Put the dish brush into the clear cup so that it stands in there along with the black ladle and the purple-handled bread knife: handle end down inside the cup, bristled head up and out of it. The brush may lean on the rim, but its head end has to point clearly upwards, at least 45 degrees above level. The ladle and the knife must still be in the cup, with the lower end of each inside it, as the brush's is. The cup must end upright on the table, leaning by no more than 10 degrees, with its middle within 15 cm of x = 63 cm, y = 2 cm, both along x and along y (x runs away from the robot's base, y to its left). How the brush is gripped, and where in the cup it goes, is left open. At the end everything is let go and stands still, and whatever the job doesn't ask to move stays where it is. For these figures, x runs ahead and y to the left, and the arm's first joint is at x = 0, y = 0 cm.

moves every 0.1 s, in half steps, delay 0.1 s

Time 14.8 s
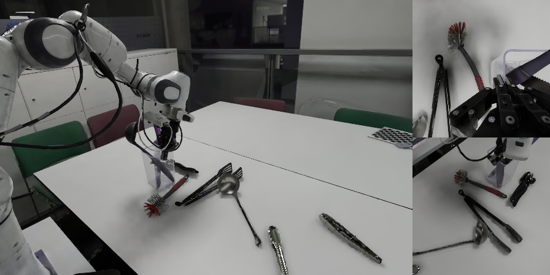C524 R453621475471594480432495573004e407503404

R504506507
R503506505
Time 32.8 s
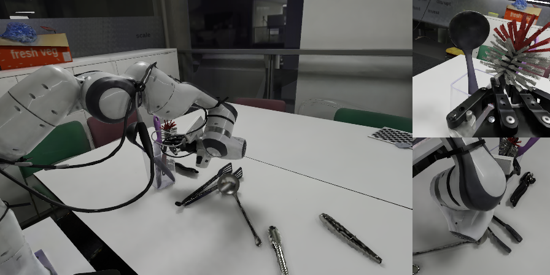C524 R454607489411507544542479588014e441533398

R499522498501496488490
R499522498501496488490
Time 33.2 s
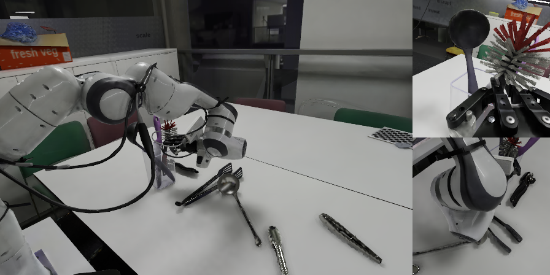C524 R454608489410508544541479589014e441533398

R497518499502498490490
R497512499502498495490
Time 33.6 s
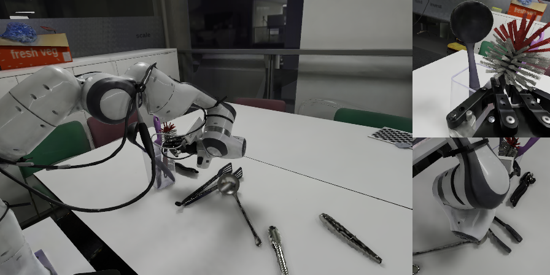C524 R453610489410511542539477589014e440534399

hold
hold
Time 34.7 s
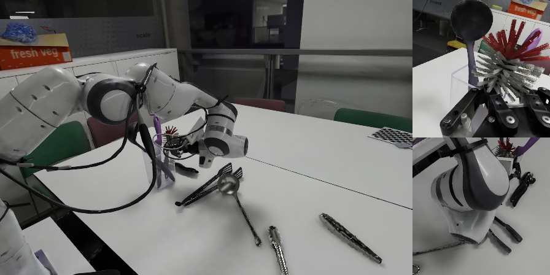C524 R456610488411513543539475589036e441535398

R598468445498498505540
R607454442497498506540
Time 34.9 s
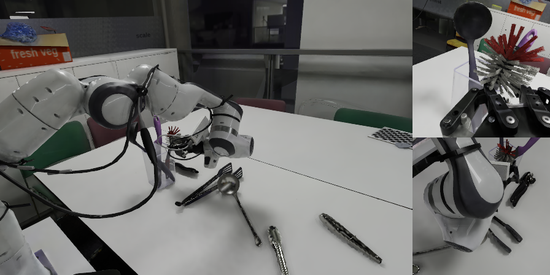C524 R462609485411514544539474588038e443537396

R599444447497498506540
R584440454496496505539
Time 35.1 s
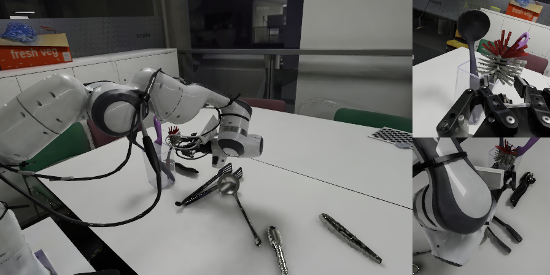C524 R470606481411513545540473588053e446540393

R558452468494496505530
R537464481494494505522
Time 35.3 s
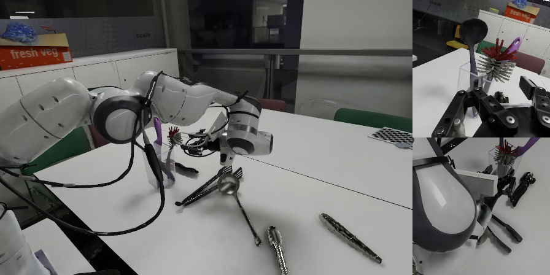C524 R477602478412513545541473587070e448542391

R516480492494494505513
R505490497497496506500
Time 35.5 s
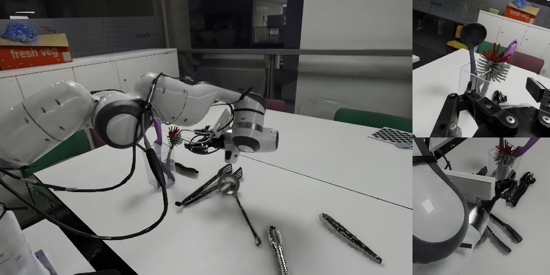C524 R480599476411513545540474588086e449544390

R499494498497496506500
R497494495497496506500
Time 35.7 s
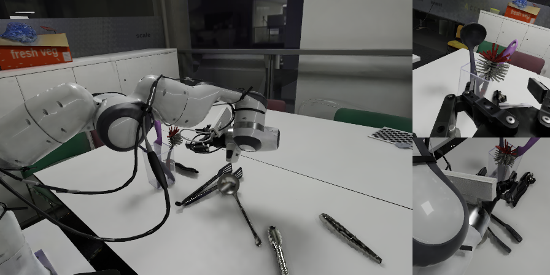C524 R481599477411513544540474588088e450546390

R497492495497498506500
R497490495497498506500
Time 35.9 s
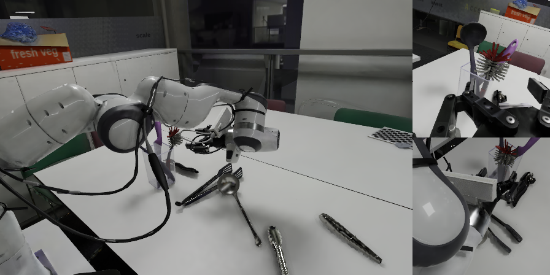C524 R481599477411513544539474588088e450547390

R500490496496498505500
R501492497
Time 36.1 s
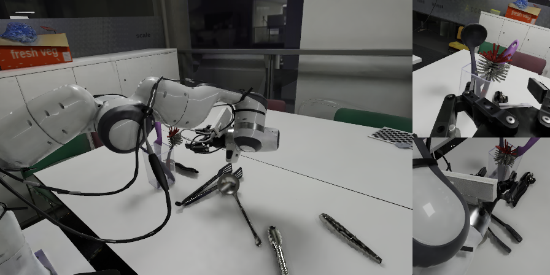C524 R480599476411513543539475589088e450547390

R502496499
hold
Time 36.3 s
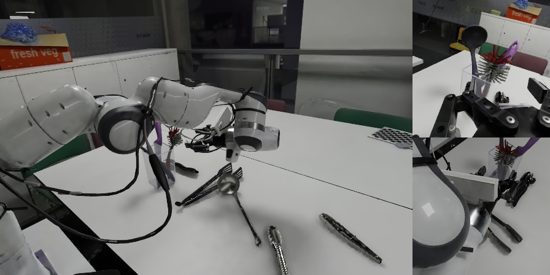C524 R480598476410512542539477589088e450547390

hold
hold
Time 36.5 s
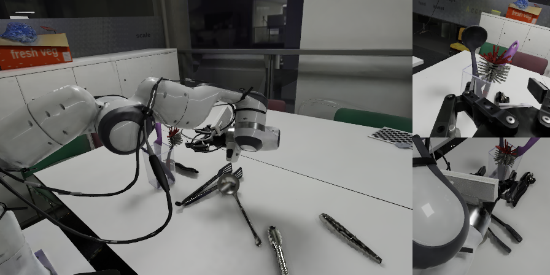C524 R480598476410512542539477589088e450548390

hold
hold
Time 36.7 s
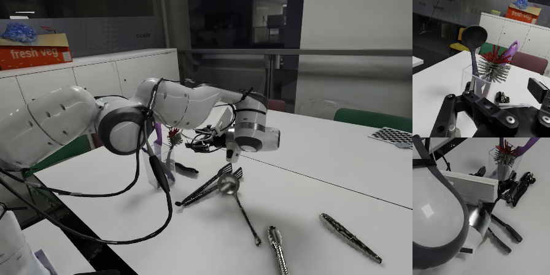C524 R480599476410512542539477589088e450548390

hold
hold
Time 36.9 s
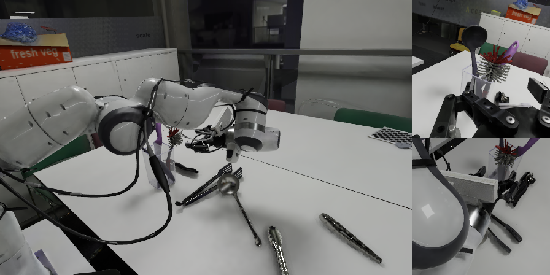C524 R480598476410512542539477589088e450548390

hold
hold
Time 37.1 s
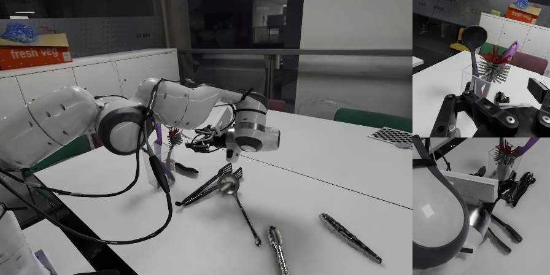C524 R480598476410512542539477589088e450548390

hold
hold
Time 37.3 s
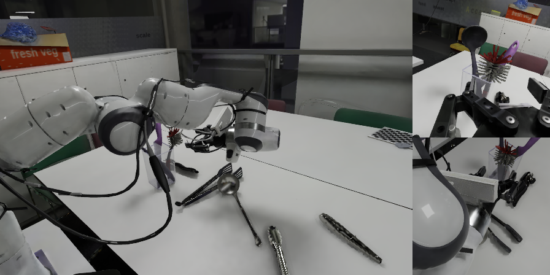C524 R480598476410512542539477589088e450548390

hold
hold
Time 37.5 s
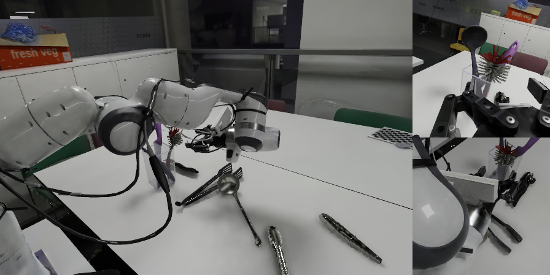C524 R480598476410512542539477589088e450548390

hold
hold
